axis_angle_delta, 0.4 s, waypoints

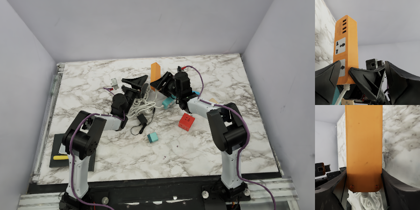R 516 -33 95, 74 56 -37, -2 -54 -84, 50. L 520 22 137, 91 -41 7, -8 -1 100, 76. Camera -3 -21 889, 45 -1 -89, -6 -100 -1

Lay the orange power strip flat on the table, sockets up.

right position: 0.6 1.9 4.2; rotation: 0.95 -0.15 0.26 25.5; gripper: 0.8
left rotation: -0.12 -0.46 -0.88 0.3; gripper: 7.6
